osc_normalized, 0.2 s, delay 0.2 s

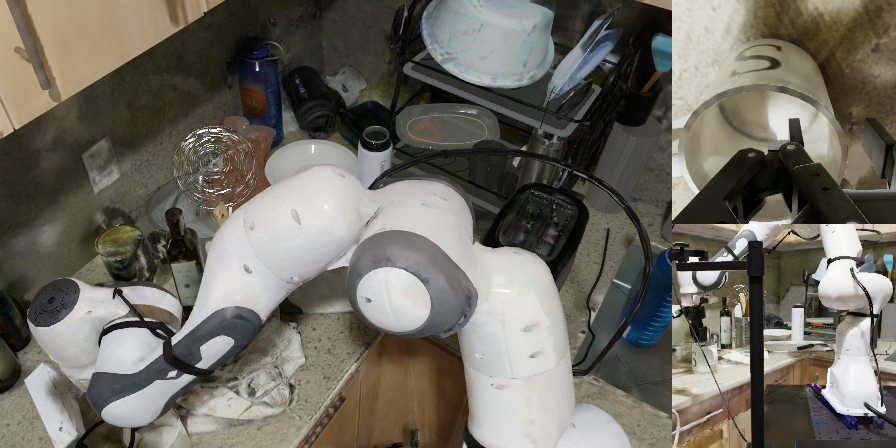R 204 548 235, 5 -7 -100, 82 58 0, 44. Camera -274 239 1206, 68 -1 -73, -2 -100 0

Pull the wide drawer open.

[0.029, -0.120, 0.108, 0.057, 0.000, -0.012, 0.91]
